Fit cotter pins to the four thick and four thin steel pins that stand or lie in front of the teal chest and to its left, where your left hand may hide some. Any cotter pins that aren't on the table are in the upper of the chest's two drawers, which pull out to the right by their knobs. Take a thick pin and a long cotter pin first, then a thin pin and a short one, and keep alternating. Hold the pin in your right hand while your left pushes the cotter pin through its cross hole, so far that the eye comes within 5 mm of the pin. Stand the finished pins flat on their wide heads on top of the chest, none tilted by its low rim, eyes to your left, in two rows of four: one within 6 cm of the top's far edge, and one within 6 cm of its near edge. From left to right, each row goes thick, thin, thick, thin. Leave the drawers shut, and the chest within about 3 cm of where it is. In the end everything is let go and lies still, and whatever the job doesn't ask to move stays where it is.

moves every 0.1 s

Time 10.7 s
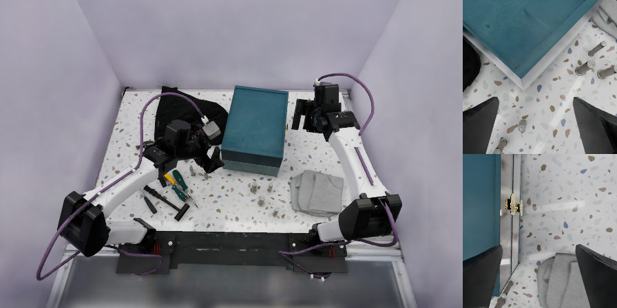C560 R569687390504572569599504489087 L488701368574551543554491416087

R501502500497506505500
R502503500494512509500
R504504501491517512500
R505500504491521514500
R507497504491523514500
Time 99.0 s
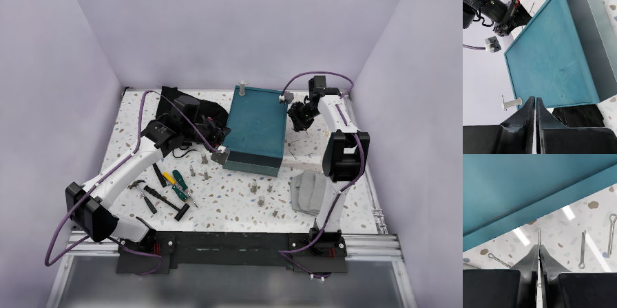C560 R565720408461589525557502582002 L499675374584549521466580451000

R494436466505512500499
R491424455511516498499
R493433465511513499499
R490439462512515498499
R492455466510516498499
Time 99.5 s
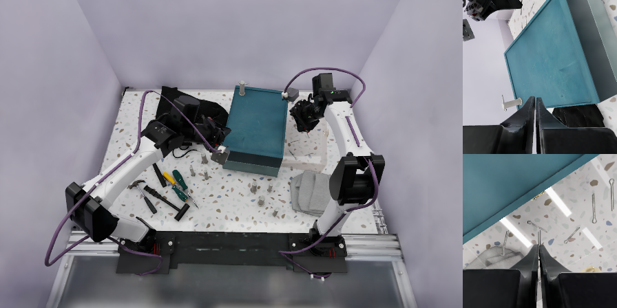C560 R563701394467587536567494574002 L499675374584549521466580451000

R492465460508518497499
R492460462511518498499
R495462477512514499499
R494468476511516500499
R492474474510517501499
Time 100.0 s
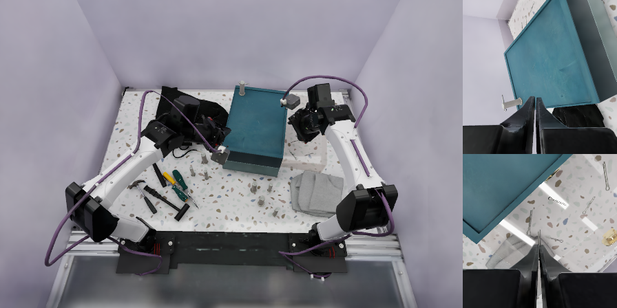C560 R560693380477586545577488563002 L499675374584549521466580451000

R488479465509519501499
R490476474510515502499
R490479476511517504499
R489486474509519506499
R485495467508521506499
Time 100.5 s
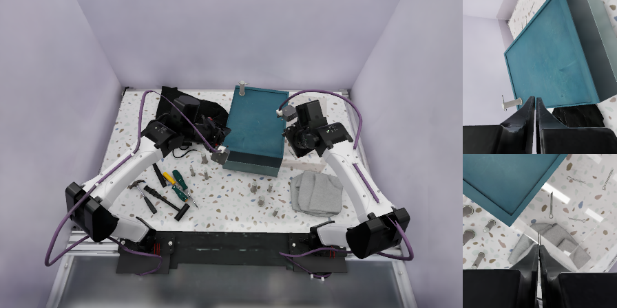C560 R554693366484585551585486551002 L499675374584549521466580451000

R486490477508517506499
R487492481510519508499
R486497482509520510499
R482506476509521511499
R484498483509517511499
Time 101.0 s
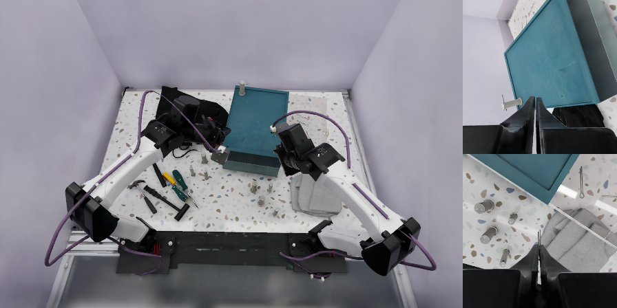C560 R546698353488583554591488539002 L499675374584549521466580451000

R484498488510519513499
R482501490510521514499
R477508485510521514499
R481502490509517512499
R480501494509520513499
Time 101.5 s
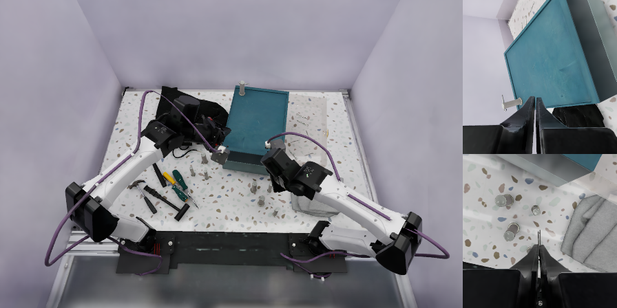C560 R539706344489581558596494526002 L499675374584549521466580451000

R478501495509522513499
R473508490509523513499
R477506493507519511499
R477507497507521510499
R474507499506523510499
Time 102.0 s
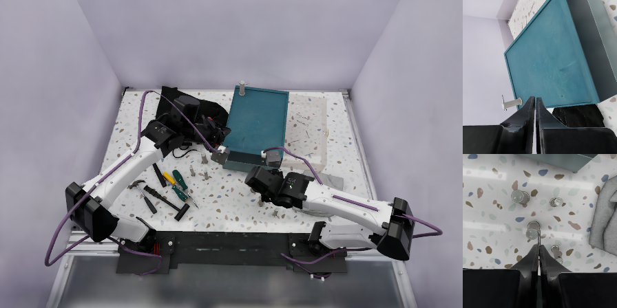C560 R531713338495579561600500509002 L499675374584549521466580451000

R468511495505523509499
R473505497505518509499
R470501501505519509499
R465497504504520510499
R458502503502521508499
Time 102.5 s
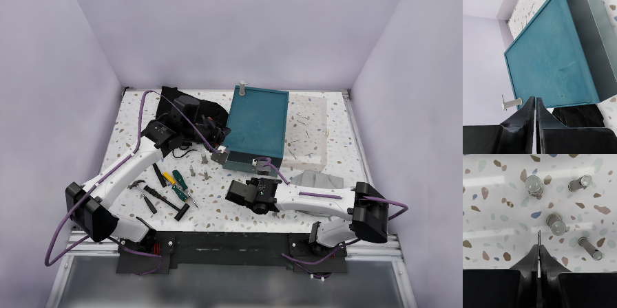C560 R521723334506581558599501490002 L499675374584549521466580451000

R468499502503516507499
R470500502501517506499
R468501502499517506498
R462504502497518505499
R464510501495517504499
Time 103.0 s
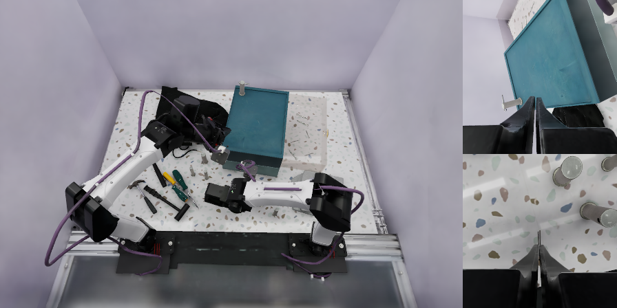C560 R508730335515584553596501471002 L499675374584549521466580451000

R470509499495516504499
R475506500496514504499
R479502500497513503499
R484498500498510503499
R488497501499508502499
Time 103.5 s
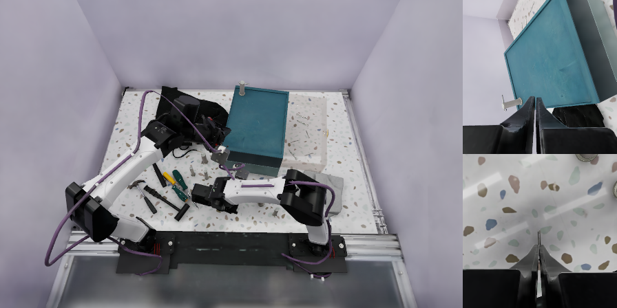C560 R500738334520587545591500459002 L499675374584549521466580451000

R491496503499507502499
R492496504500506502499
R492496505500506502499
R493496506501506502499
R492496507501506502499
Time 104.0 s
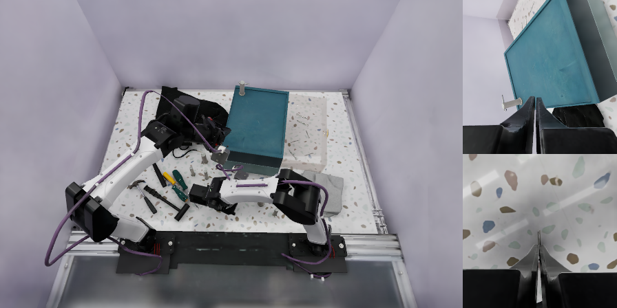C560 R499741333523588541589498454002 L499675374584549521466580451000

R492495507501506502499
R492492507502505502499
R492489507502504503499
R493488506502503502499
R494488506502503502499
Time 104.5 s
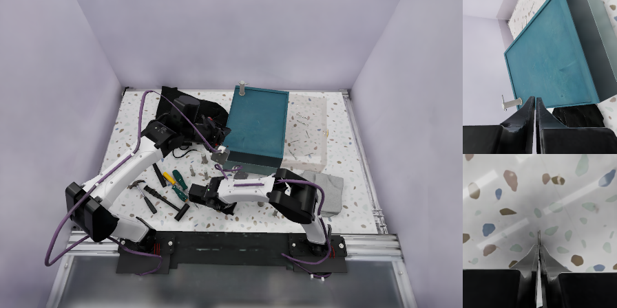C560 R498742333524589540588498452002 L499675374584549521466580451000

R494488506503503502499
R496488506503503502499
R497489506502502501499
R500492504
R502494503
